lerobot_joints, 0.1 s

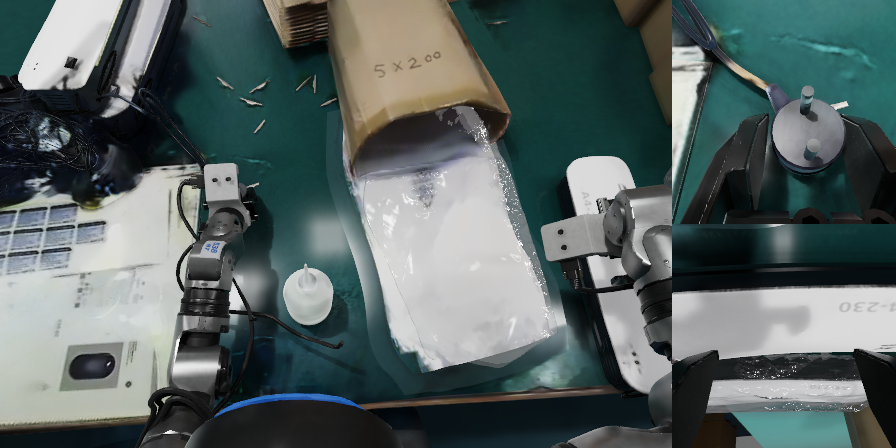R joints -74 -88 73 23 -7 1 75, 266 -406 138, 2 -39 -92, 100 -4 4, 77. L joints -52 14 0 32 -16 43 14, 447 146 25, 80 2 -60, 3 -100 -1, 39. Camera 107 -12 678, 38 -2 -92, -5 -100 0
{"right_j1.pos": -73.9, "right_j2.pos": -88.3, "right_j3.pos": 72.6, "right_j4.pos": 22.8, "right_j5.pos": -6.8, "right_j6.pos": 1.2, "right_j7.pos": 75.0, "right_grip.pos": 94, "left_j1.pos": -52.4, "left_j2.pos": 13.9, "left_j3.pos": 0.2, "left_j4.pos": 32.0, "left_j5.pos": -16.3, "left_j6.pos": 42.9, "left_j7.pos": 13.7, "left_grip.pos": 47}

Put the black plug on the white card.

{"right_j1.pos": -73.9, "right_j2.pos": -88.3, "right_j3.pos": 72.6, "right_j4.pos": 22.8, "right_j5.pos": -6.8, "right_j6.pos": 1.2, "right_j7.pos": 75.0, "right_grip.pos": 94, "left_j1.pos": -44.3, "left_j2.pos": 21.4, "left_j3.pos": -0.3, "left_j4.pos": 10.6, "left_j5.pos": -20.8, "left_j6.pos": 56.1, "left_j7.pos": 7.4, "left_grip.pos": 0}
